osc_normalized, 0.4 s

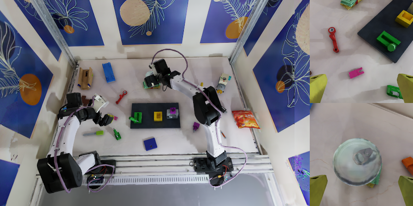R 503 -12 116, 62 33 -71, 47 -88 1, 93. L 261 250 144, 47 -54 -69, -75 -66 0, 93. Camera -169 -15 949, 51 1 -86, -2 -100 -2

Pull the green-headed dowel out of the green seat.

[0.000, 0.002, 0.002, 0.000, 0.000, 0.000, -1.00, 0.000, 0.000, 0.000, 0.000, 0.000, 0.000, -1.00]
